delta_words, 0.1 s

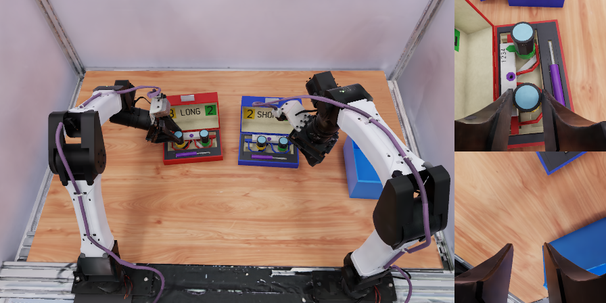R 213 787 473, -20 97 15, 59 -1 81, 35. L -168 861 600, 92 40 0, -2 4 -100, 29. Camera 942, -2 85 53, 100 2 0

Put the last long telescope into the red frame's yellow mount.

R right 0 tipaway 0 close 1 L right 0 tipaway 0 close 11
